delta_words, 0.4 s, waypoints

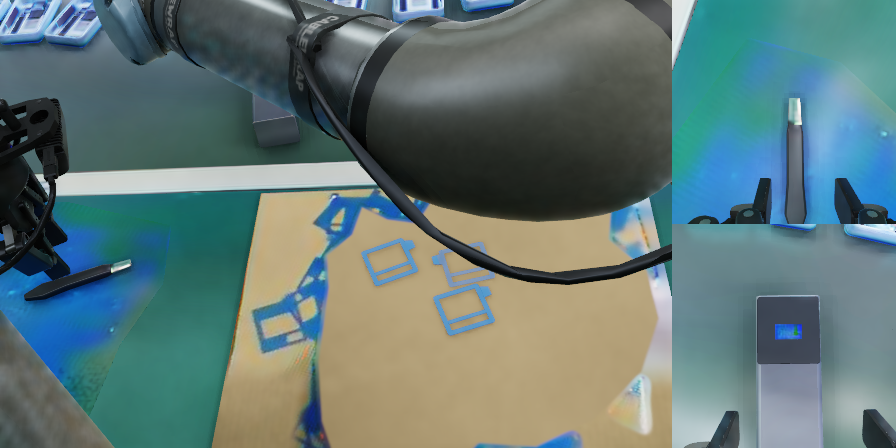R -170 592 768, -2 97 24, 100 0 9, 80. L -398 611 497, 9 100 2, 29 0 -96, 45. Camera 673, -11 77 63, 99 14 0

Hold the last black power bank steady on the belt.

R right 40 up 74 near 28 open 7 L left 20 up 62 near 24 tipaway 0 close 1
